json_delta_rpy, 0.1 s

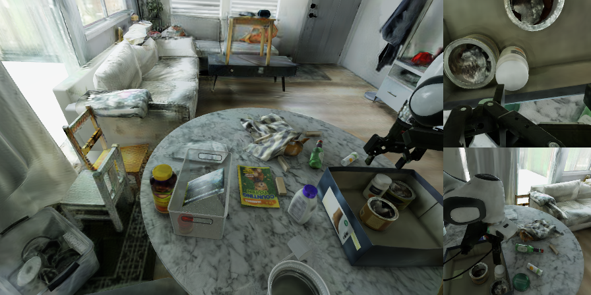R 443 -260 151, 0 0 -100, 71 70 0, 88. Camera 366 465 595, 61 -49 -63, -60 -80 5

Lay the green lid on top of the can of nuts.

{"arm": {"position": {"x": 6.4, "y": -12.1, "z": -5.2}, "rotation": {"roll": 0.0, "pitch": 0.0, "yaw": 3.7}}}
